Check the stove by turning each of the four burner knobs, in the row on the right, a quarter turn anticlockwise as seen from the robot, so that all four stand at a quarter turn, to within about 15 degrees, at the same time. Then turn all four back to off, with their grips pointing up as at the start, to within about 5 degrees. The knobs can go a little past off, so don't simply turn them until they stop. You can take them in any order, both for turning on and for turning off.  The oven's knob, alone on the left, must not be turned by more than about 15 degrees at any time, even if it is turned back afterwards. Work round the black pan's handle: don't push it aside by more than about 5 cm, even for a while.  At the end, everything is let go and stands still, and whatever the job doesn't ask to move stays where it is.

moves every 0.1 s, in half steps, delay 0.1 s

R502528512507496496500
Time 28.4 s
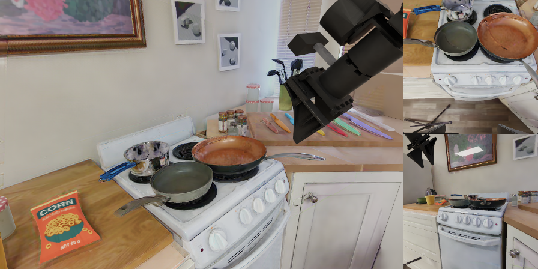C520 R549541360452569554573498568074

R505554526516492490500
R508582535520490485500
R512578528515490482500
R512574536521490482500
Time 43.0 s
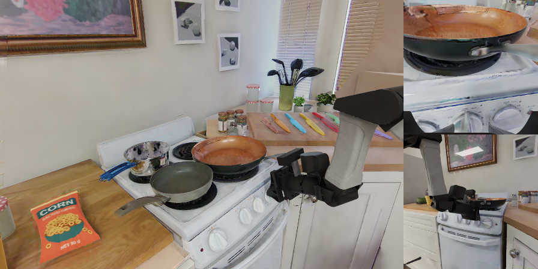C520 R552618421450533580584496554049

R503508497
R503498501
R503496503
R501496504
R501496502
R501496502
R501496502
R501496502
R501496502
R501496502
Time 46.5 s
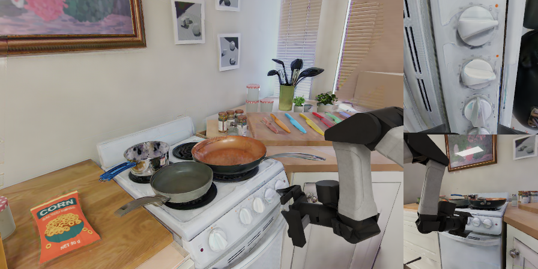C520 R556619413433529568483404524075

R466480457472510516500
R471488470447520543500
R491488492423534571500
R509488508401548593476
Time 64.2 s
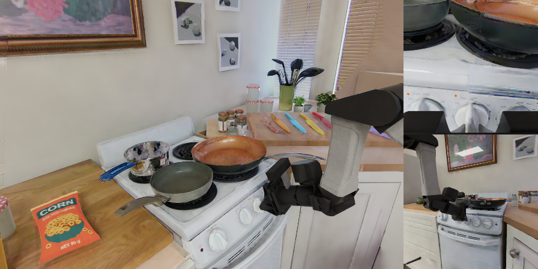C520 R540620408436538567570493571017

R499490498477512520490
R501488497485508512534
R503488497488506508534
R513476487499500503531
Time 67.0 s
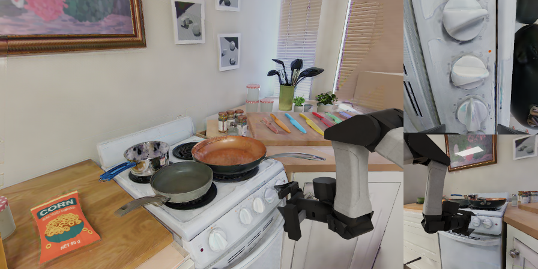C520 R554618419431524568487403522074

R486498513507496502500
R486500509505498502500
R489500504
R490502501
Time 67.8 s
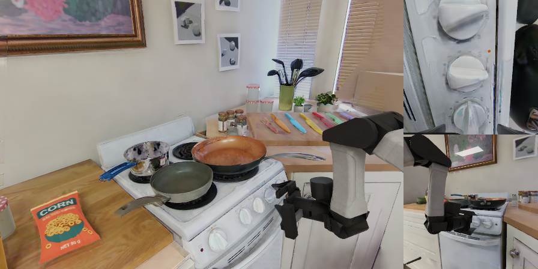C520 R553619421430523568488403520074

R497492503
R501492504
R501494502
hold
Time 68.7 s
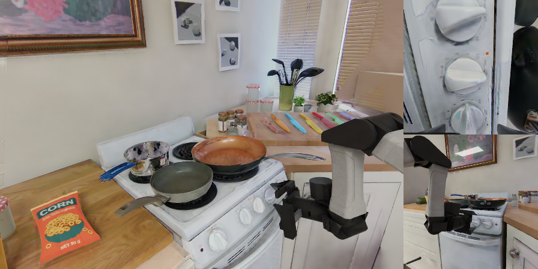C520 R552618421430521568488402518074

R502502499500500500460
R502502499500500500460
R501500502500500500462
R501494502502500499482
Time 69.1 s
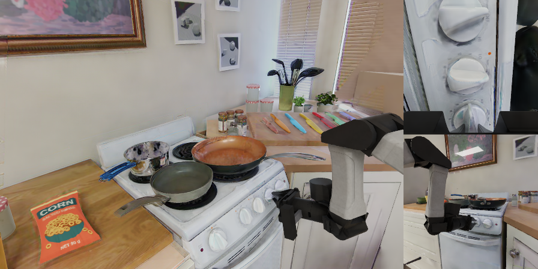C520 R552619420430522568488403519017

R501494502502500499484
R501494502502500499485
R501494502502500499485
R501494502477512525490
R501494502454526550490
R501494502432538572490
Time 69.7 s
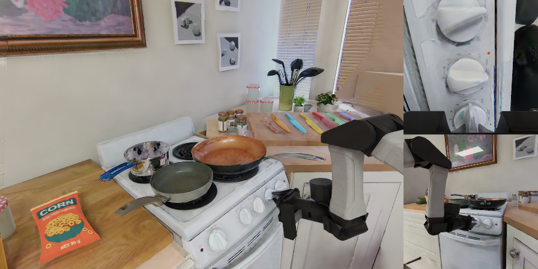C520 R553619420430521569496403525016

R499494503419546583490
R501494502412550587490
R501494504410550588490
R501494502408552591490
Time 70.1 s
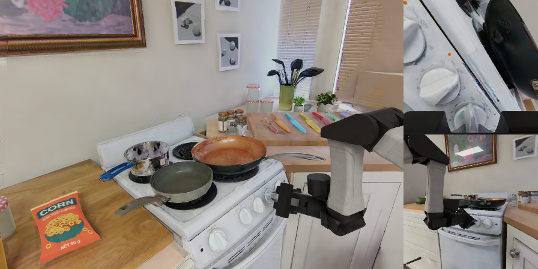C520 R552619420437522575539426554016

R501494502408552591490
R501494502413550585490
R501494502419546579490
R502494499435536563490
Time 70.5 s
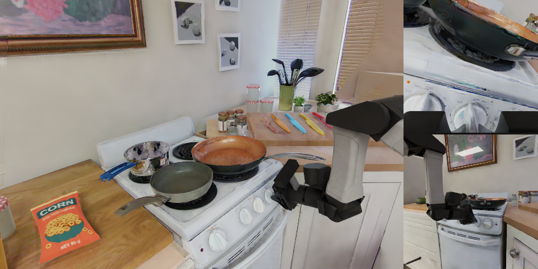C520 R552619420445528579574473561016

R502492495449528547490
R502492495465518529490
R502492495476512517490
R502492495482508510535
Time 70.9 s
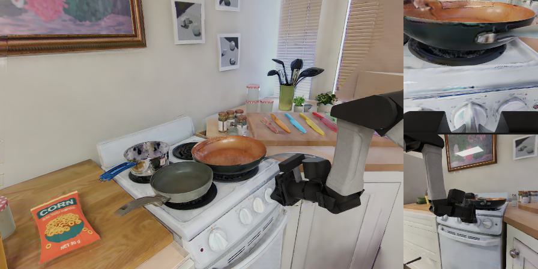C520 R552619420448531579583496556016

R504490494486506507535
R515482482496500493532
R529470473506494479510
R535466473516490467500
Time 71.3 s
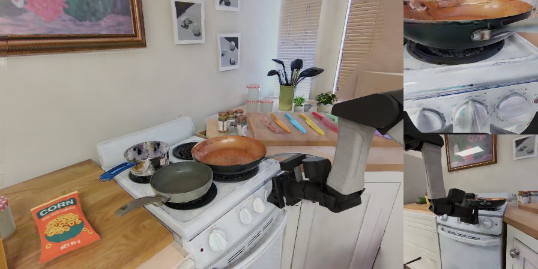C520 R553618417448534579583498555051

R536470481522486461500
R528482490542474431500
R522488497562462403500
R513486502577454380524
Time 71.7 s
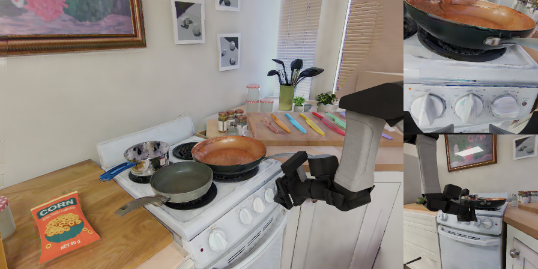C520 R557616415449536578572469562050

R508482506587448371524
R506486504591446365513
R513500500592448361500
R541518515577458391500
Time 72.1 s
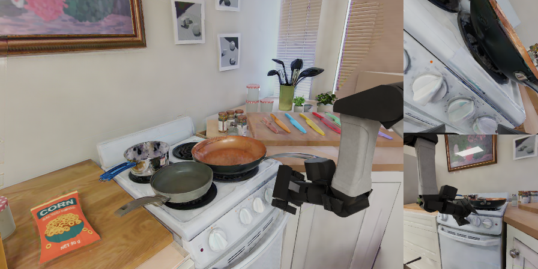C520 R556612417446533578520416550075

R561522530562464422500
R553510532543474453500
R552496554541474471500
R534490562541470478500
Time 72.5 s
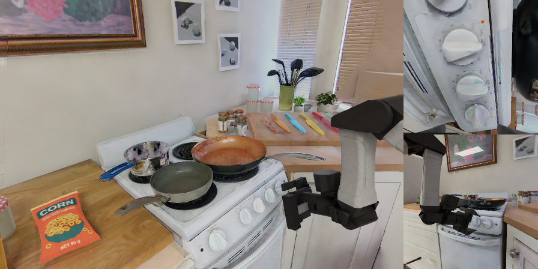C520 R567616421447533578487406531074

R516496547535470484500
R500514530532468483500
R482524515533466480500
R465528516526472485500
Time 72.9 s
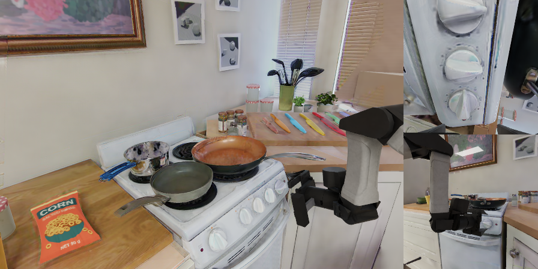C520 R569615430440524576479403514074

R463526517517482488500
R476514510510490492500
R486512503506494494500
R491522492501494496500
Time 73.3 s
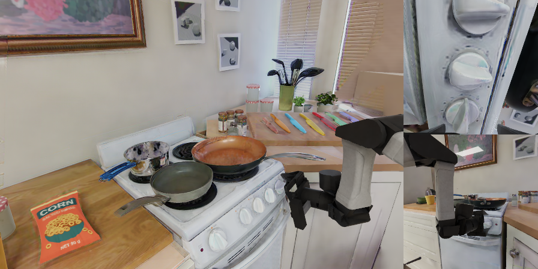C520 R566615434435519574475403503074

R492526488498494494500
R492526488498496494500
R494526489498496494500
R494524489
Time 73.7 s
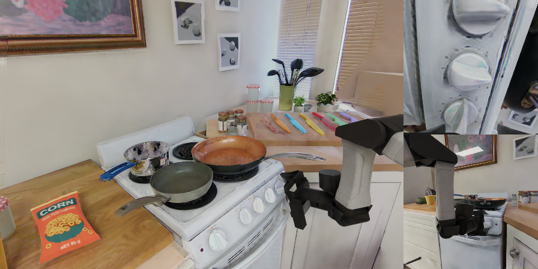C520 R566616434435519573474403502074

R493518492
R495508498
R496500501500500500460
R499500503498500501460
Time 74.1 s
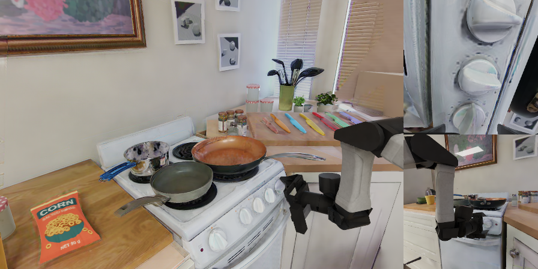C520 R565618433434521572472404503067

R501502502498500501460
R502502499498500501462
R501494502503500501482
R501492502503500501485
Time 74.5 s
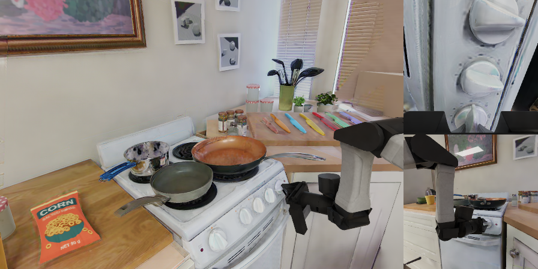C520 R565619432434522572472404504016

R501492502503500501485
R501492502503500501485
R501492502473518532490
R501494502444534564490
R501494502417550590490
R501494502398558605490
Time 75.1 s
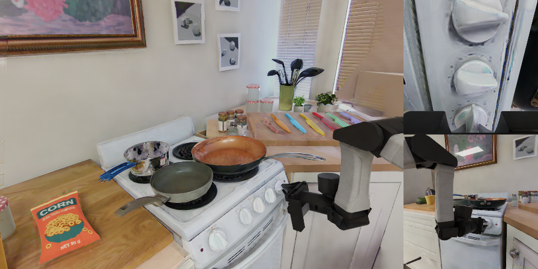C520 R565619432437521575493403521016

R504494501410550590490
R508492497428542573490
R508492497452530546490
R506492498471520527490
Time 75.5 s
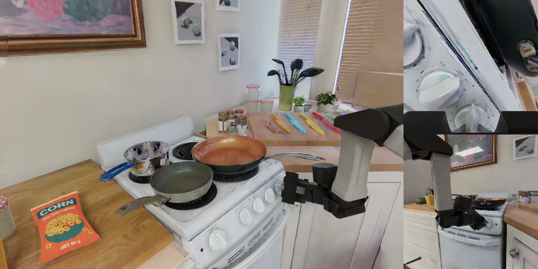C520 R565619432442526578531419550016

R507492496481514513540
R509492495487510506540
R518478483495518498540
R528460471502524489534
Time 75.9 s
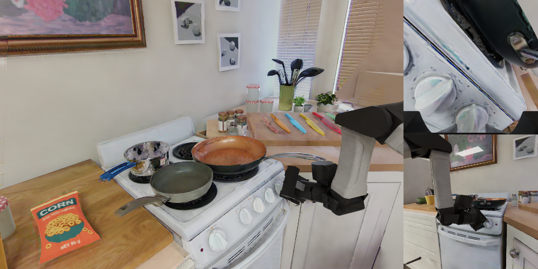C520 R565620432444527578539425554050

R538452470511530482514
R542442486519532476507
R537442504542514443500
R534446512558496410500
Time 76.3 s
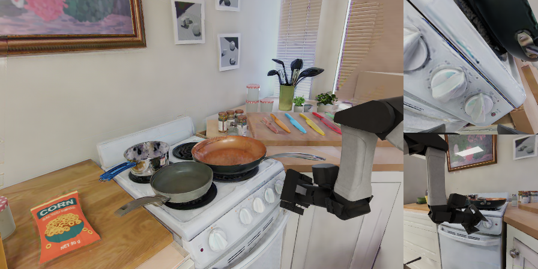C520 R568619425454532583534420550074

R525450512570480383500
R521466506573472367500
R536504513554480393500
R548528522535488423500
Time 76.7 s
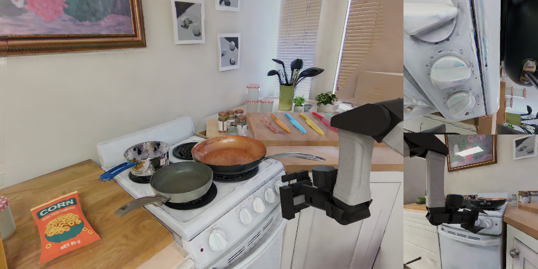C520 R569614427457528586487404525074

R550524534526494451500
R551512538521498468500
R539510533517498475500
R523514524512496479500
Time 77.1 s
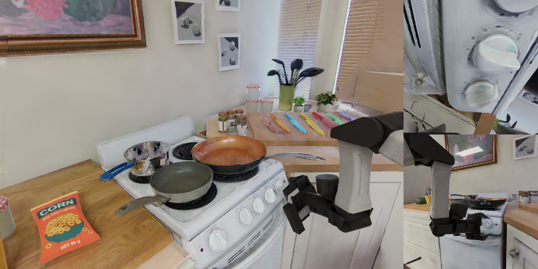C520 R576619433461528588461409511074

R516516516507494483500
R510512511504496488500
R508508510501500491500
R503506509
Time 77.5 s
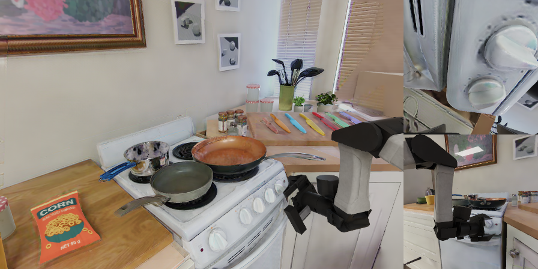C520 R576619436460525588456411505074

R501508508496502495500
R501510508494502496500
R504514507492504496500
R506516504492504496500
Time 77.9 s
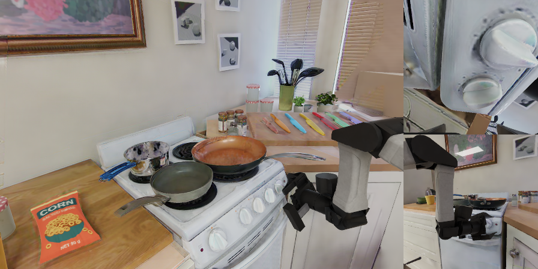C520 R575617438459524588455411504074

R506516500490504497500
R506516500490504497500
R508516499492504496500
R508514497492504496500
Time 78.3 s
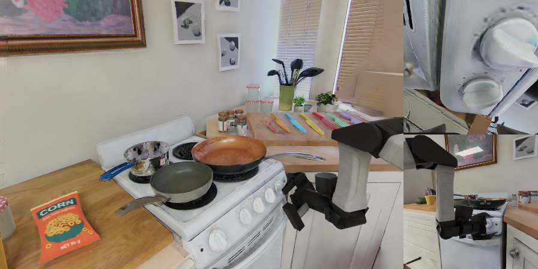C520 R575618438460525588455411505074

R506510500495504498500
R506506500
R504502501
R504498501
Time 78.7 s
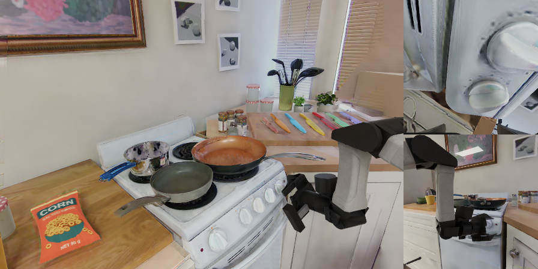C520 R576620437460528587455411507074

R503496501
R503496501
R500496500
R500496500
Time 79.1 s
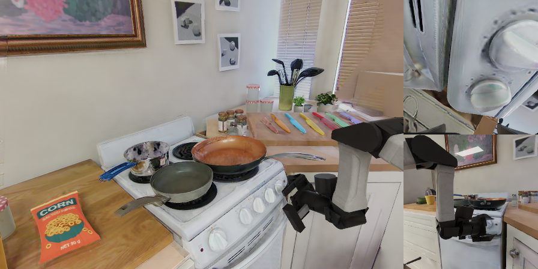C520 R576620437461528588454411508074

R500496500
R500496500
R498496501
R500496500
R470496493500492500500
R440496487500486500500
R438496485500486500500
R430496482500486500500
R435496482500486500500
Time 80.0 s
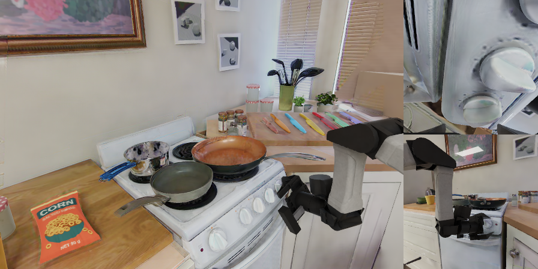C520 R569620436457528586454412505074

R463496490500492500493
R486496496500496500493
R503496501500500500466
R505496502500500500469
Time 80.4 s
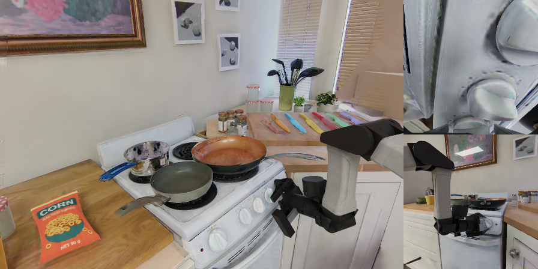C520 R562620434452528583453412503055

R504496501500500500479
R503492503501500502487
R503492503501500502487
R503492503501500502487
R503492501491506511490
R501492502481512524490
R503494501469518534490
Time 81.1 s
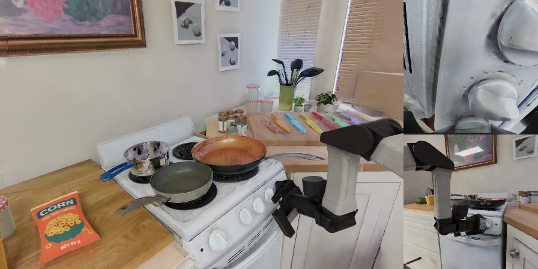C520 R562620434453529583454411505048

R505494502465524540490
R505494502462526543490
R507494502462528543490
R507496502462528543490
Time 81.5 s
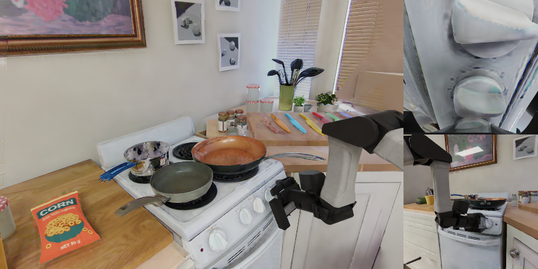C520 R562620434455536582473407526048

R507496502461528541490
R507496502461528541490
R506496500459528541490
R506496500459530541490
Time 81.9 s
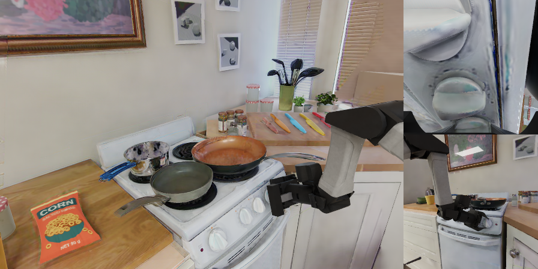C520 R562620434456542580494410544048

R508498499459530541490
R508498499470522529490
R506498500479516520490
R504498499487510511527
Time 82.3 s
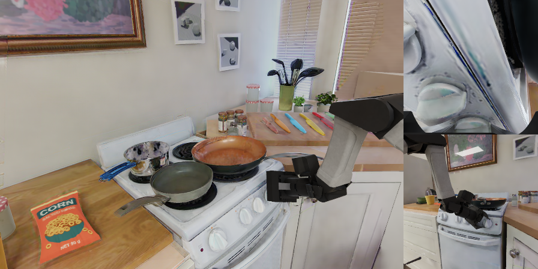C520 R562620434457546578510417555048

R501498497490508508527
R501498497492506507523
R502496499496504506500
R503490503
